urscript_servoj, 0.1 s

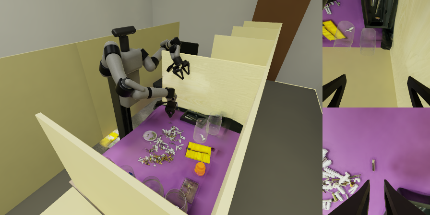R joints -57 22 -78 -96 -46 -38 -68, 331 41 69, -1 1 -100, -30 95 1, 20. L joints 46 105 106 -139 8 -43 -80, 360 172 343, 57 3 -82, -2 100 3, 89. Camera 785 -761 769, -46 69 -56, 83 56 0
servoj([-0.9879, 0.3875, -1.3616, -1.6693, -0.8048, -0.6545, -1.1922]) # right
rq_move(200) # right
servoj([0.8008, 1.8392, 1.8585, -2.4188, 0.1412, -0.7485, -1.3963]) # left
rq_move(4) # left

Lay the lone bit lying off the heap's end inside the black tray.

servoj([-0.9696, 0.3832, -1.3728, -1.6547, -0.8551, -0.6616, -1.1683]) # right
rq_move(201) # right
